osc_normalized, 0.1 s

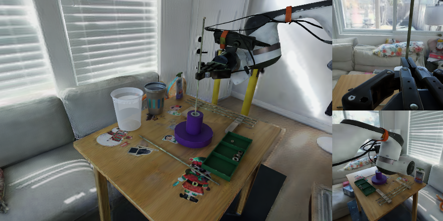R 562 -25 232, 29 95 -7, 96 -29 1, 5. Camera 380 534 424, 41 -77 -48, -88 -48 2

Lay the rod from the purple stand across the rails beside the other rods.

[0.001, 0.000, 0.013, 0.000, -0.005, 0.002, 1.00]
